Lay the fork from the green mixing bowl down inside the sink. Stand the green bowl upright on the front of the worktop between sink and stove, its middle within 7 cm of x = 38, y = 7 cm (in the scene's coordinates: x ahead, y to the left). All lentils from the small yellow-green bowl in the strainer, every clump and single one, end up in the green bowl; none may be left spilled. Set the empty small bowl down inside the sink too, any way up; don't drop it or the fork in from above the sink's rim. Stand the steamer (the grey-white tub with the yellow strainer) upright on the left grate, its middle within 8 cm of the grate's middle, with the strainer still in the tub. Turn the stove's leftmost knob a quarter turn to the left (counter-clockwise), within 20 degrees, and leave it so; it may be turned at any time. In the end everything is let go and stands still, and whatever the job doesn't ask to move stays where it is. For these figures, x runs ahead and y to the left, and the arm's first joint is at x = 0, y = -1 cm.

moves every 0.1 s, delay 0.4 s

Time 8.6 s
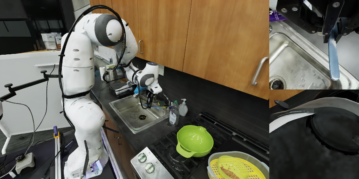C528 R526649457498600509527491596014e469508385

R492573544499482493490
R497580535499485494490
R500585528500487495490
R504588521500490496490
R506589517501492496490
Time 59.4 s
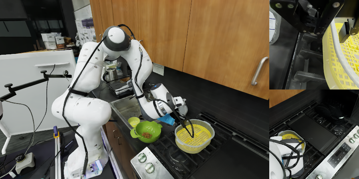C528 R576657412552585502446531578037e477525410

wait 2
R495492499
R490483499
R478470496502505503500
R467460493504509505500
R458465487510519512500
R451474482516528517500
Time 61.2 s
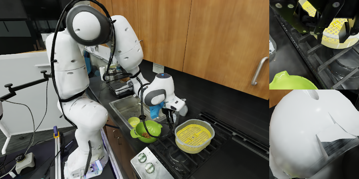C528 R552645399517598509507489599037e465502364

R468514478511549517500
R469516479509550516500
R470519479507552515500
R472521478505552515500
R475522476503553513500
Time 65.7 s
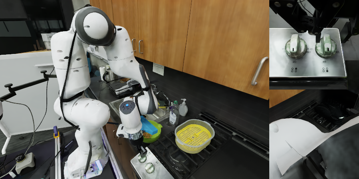C528 R506667370514599509554500416042e466503372

hold
R501506501
R502512502
R502518503
R504524503
R505523502
R507521501
R507516501498498499500
R506513502498498499500
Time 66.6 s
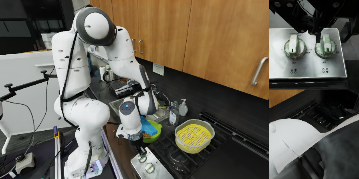C528 R505668371514598510553502415042e467504374

R505510503499497498500
R504508504499497498500
R503507504499497499500
R504507504
R503506503
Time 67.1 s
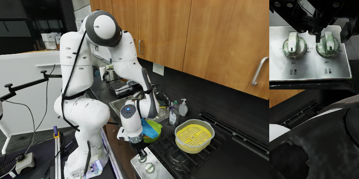C528 R506672370514599510552501414042e470507381

R502505501
R500504500
hold
hold
hold
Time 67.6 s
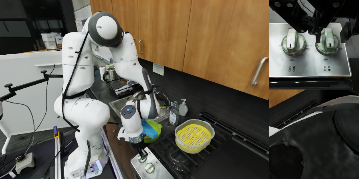C528 R507673371514598510553500415042e471508384

R500498501
R500498501
R500498501
R500498501
R500498501
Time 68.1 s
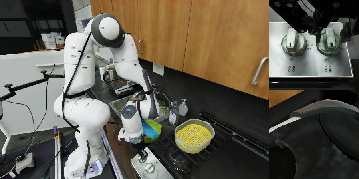C528 R507674371514599508554499416042e472509387

R500498501
R500498501
R500498501501501500484
R500498501501501500484
R499498500501501500480
R499499499501501500490
R498499498500501500486
R498500498500500500493
R498500499499493499482
R495499501498487499483
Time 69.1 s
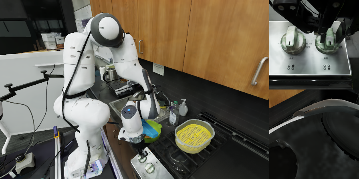C528 R507674371515598509554500416023e471509386

R495499501496472498483
R496499501494460496490
R496499501493451496490
R496499501492447495490e493500506
R496499500491444495490e493500507
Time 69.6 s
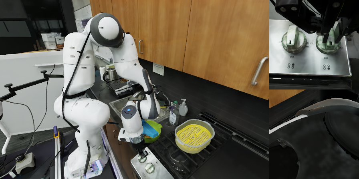C528 R507674371515598509559499419018e471509386

R496499500491443495490
R497500500491443495490
R497500500490442495490
R497500500490444495490
R498499500491446495490e490502512
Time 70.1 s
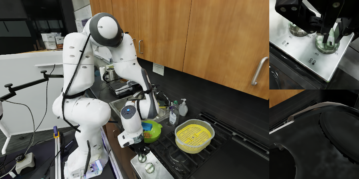C528 R507674371515598510593489466018e470509388

R498499500493456496490e493501509
R498499500494466497490
R499499500496478498490
R499499500497486499490
R499499500498491500525
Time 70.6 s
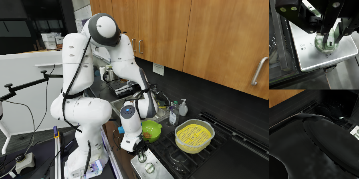C528 R507674371515598510593483532018e467509391

R499499500498494500525
R499499500499495500525
R499499500499496500516e499499498
R500499499499497500507e500499498
hold
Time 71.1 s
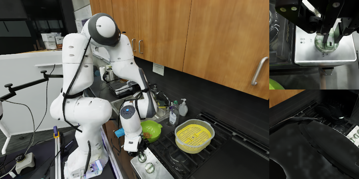C528 R506674372515598510584482551022e467509392

hold
R501499498
R501499498
R501499498
hold
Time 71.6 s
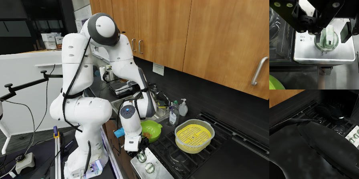C528 R506674372514598510582483554042e466509392

hold
hold
hold
hold
hold
hold
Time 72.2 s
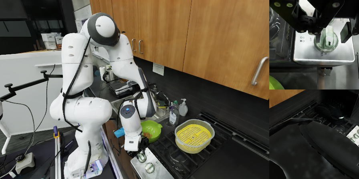C528 R506673372514599509582483555042e466509391

hold
hold
hold
R500494501
R500488500
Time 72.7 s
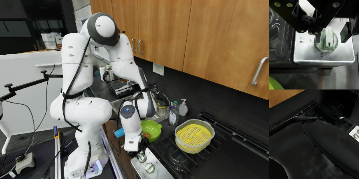C528 R506673371514598509582483554042e466509391

R510477506
R519468513
R527465520503503499500
R528469523504504498500
R517477523505504500500
R506485518504504501500e486493455
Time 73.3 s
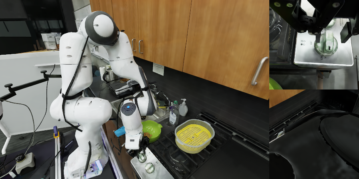C528 R508670370514599506581485557042e466507385

R499491514504504501500
R494495508502504504500
R491498503501503504500e485497501
R488502499500503505500e488498506
R484505498499503506500e493499509
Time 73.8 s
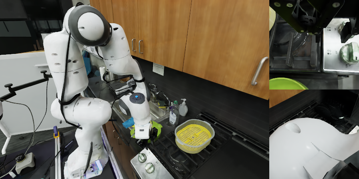C528 R520660377518598509580480557042e463502365

R481509500500503507500
R480510503501503508500
R479512505502503508500
R479512505502502509500e506501500
R482510504501502507500e507501499
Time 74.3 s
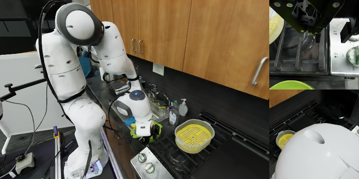C528 R523656377522597509579477556042e458501363

R487507503500501505500
R491505503500501503500
R495503501e506501499
R498502498e507501498
R501501497e508501497
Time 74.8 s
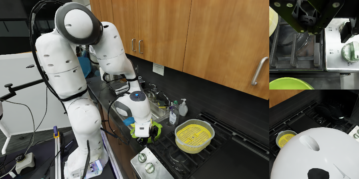C528 R520658377517598510581480555042e457501364

R502501498e507501497
R503500499e507501496
R504499500e506501496
R504499501e506501495
R504498501e506501495
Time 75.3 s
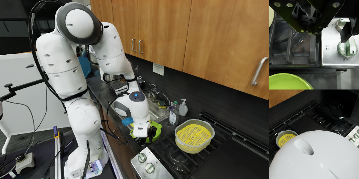C528 R517659378515598510582482554042e457501365

R504499502e505501496
R503499502e505501496
R502499501e505501496
Re505501497
Re505501497
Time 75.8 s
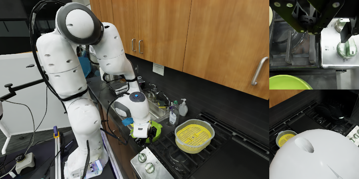C528 R517659378515598510583482553042e457501365

Re505501497
Re504500497
Re504500497
Re504500496
Re504500496
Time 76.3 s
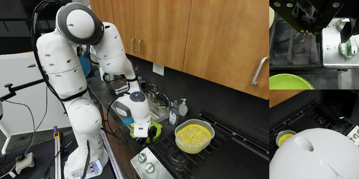C528 R518659378515598510582482554042e458501364

Re504500496
Re504500496
Re504500496
Re504500496
Re503500496
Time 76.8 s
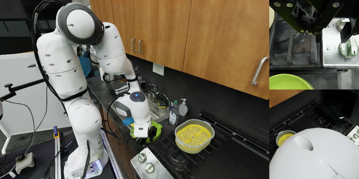C528 R518659378515598510582482554042e458501364

Re503500496
Re503500496
Re503500496
Re503500496
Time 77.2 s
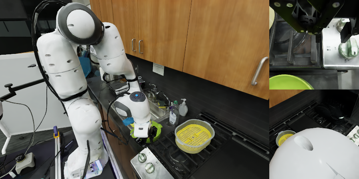C528 R518659378515598510582482554042e458501365

done
